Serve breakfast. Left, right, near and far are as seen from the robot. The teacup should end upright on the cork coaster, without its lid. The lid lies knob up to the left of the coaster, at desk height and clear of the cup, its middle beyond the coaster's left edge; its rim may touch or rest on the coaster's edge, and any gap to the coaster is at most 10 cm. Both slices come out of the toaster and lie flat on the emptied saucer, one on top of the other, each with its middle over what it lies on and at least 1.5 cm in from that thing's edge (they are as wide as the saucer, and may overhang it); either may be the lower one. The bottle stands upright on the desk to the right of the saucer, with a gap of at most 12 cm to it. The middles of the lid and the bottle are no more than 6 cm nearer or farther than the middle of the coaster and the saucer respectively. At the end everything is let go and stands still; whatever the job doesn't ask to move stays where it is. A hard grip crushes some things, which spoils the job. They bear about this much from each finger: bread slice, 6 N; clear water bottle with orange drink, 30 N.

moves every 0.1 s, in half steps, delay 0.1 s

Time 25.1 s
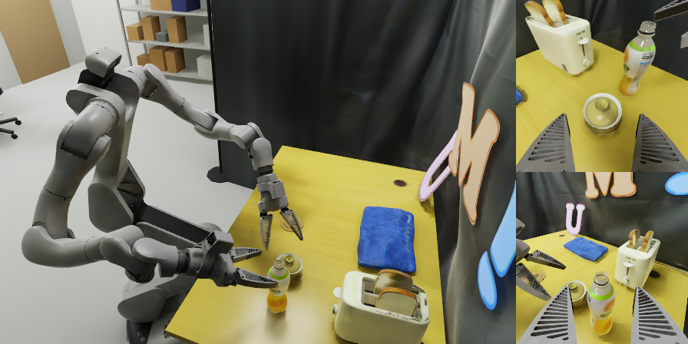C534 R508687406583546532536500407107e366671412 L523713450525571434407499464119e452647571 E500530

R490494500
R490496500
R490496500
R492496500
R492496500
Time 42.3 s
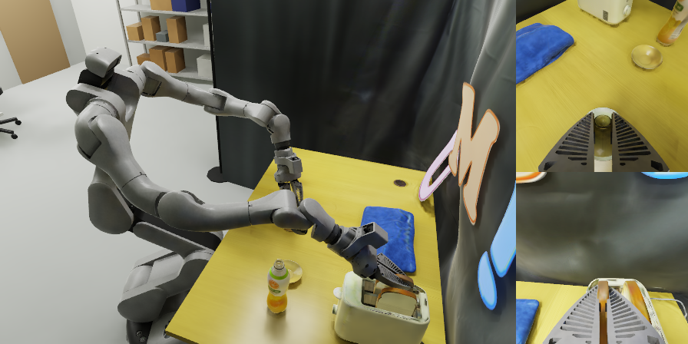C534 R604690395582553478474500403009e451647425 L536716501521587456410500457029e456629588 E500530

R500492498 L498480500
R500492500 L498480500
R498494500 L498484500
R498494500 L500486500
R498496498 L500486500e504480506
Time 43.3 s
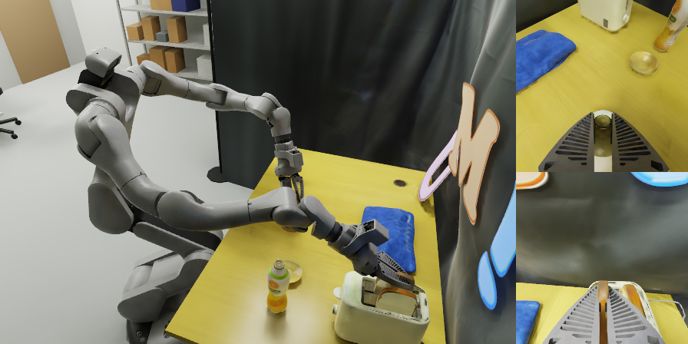C534 R604688395582553478474500403009e451647424 L536710501521587455410500457029e457624590 E500530

hold
hold
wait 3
R500490500
R500478500
R502456498
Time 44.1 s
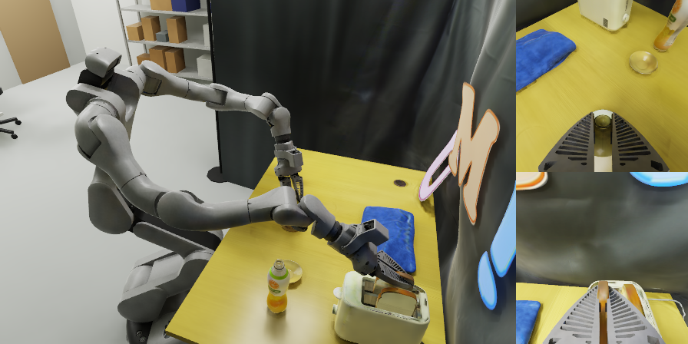C534 R603687395582554478474501403009e451646424 L536710501521587455410500457029e457624590 E500530

R504440498
R502436502
R502436504498500500500
R493452524490494500500 Le502486502
R485462542484488498500 Le504484504
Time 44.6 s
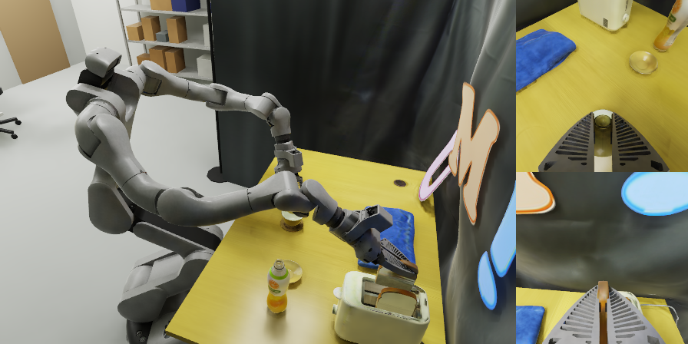C534 R603673397582553478475498403009e452644422 L535711500520587455410498457029e457623590 E500530

R475482555478486498500 L510494502
R471494561474484499500 L504500500
R469498563472484499500
R467494557472484499500
R463502557472482499500
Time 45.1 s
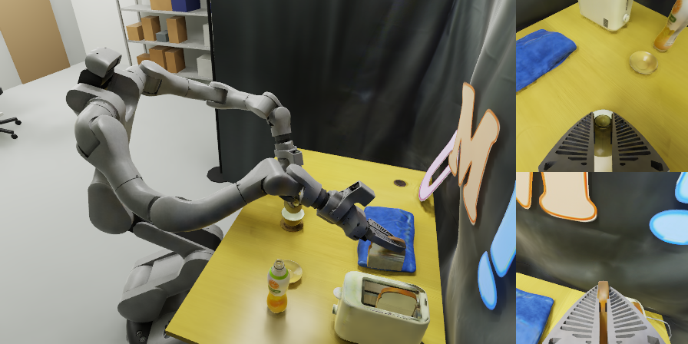C534 R597668411586547479487480403009e447650419 L536710501521587456410500457029e458622590 E500530

R461506553470484499500
R457520547470484499500e460530483
R453526547472484499500 Le502484504
R449542543474484501500 Le502484504
R449544535474484499500 L508494504
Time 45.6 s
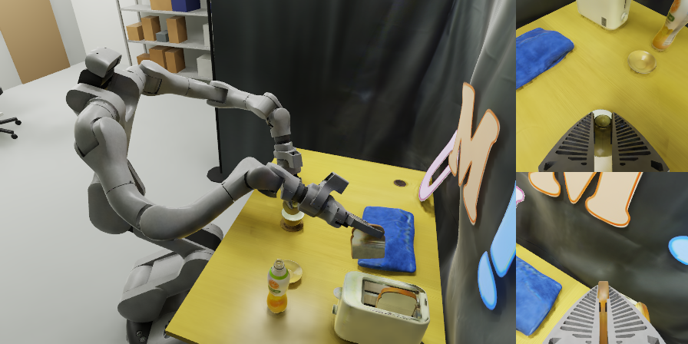C534 R587670424589541481500458409009e438656414 L536710500520587455410499457029e457621591 E500530

R449546525476486497500 L504502518488496494490
R449548525478486500500 L507508536478492488490
R449550525476486499500 L501522554474488485490
R451546525476486497500 L497526556472486485490
R451548525478486498500 L495528556472486485490
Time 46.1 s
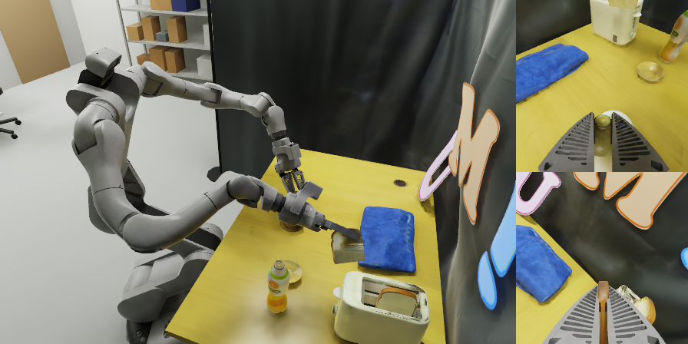C534 R575681432592536484510440421009e426659406 L540708507533576445413503451029e447628603 E500530

R451548525478486500500 L495528556472488485490
R451546525478486500500 L495532554470488485490
R451544525478486498500 L499534552470486485490
R449546527478486498500 L499546552470486487490
R449546527478486500500 L501552550472486487490
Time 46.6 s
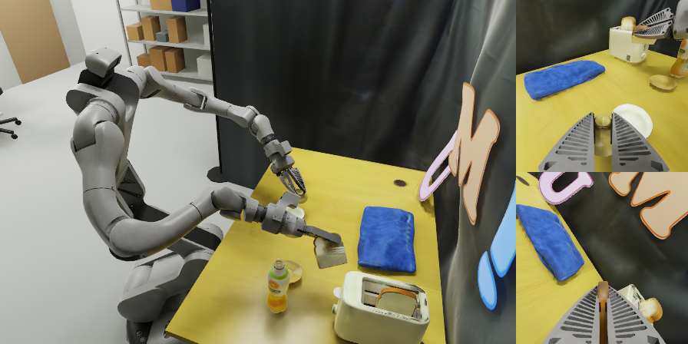C534 R561694439594532490519424438009e415660400 L543713522552551432419503441029e427640615 E500530

R451544527478486500500 L501558544474488489490
R453544527478486498500e466506491 L503560536476488489490
R451544527478486498500e468506493 L504560520484492494490
R447554531478486502500 L502562506492496498490
R449548529478486500500 L502546498
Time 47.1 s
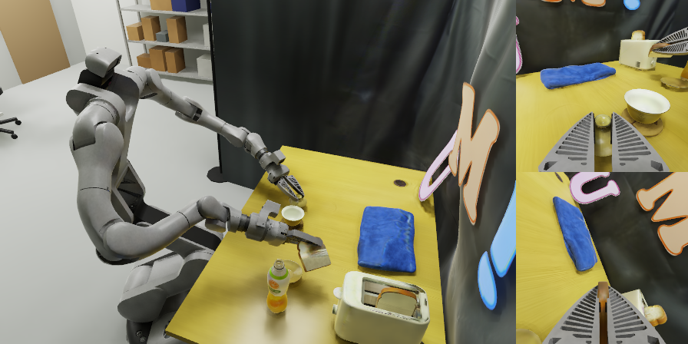C534 R550704445595529494524414455009e408660397 L543726530560537429423501436029e421649612 E500530

R451542525478486498500 L506528496
R451544525478486500500 L508506498496498500527
R453542525480488500500 L506498498498498500527
R472524515488492500500 L506496500498498500518
R486528510492496498500 L504482502
